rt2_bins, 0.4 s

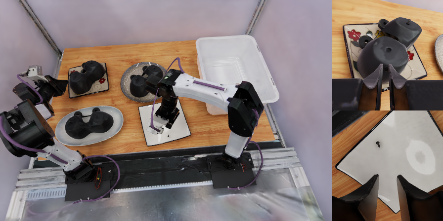R 172 -44 111, -32 19 -93, 50 87 0, 30. L 409 422 140, 96 -23 -17, -17 -93 32, 6. Camera -166 -18 847, 47 -3 -88, -8 -100 -1

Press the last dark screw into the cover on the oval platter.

0 128 128 128 128 128 128 169 128 128 128 128 128 128 255
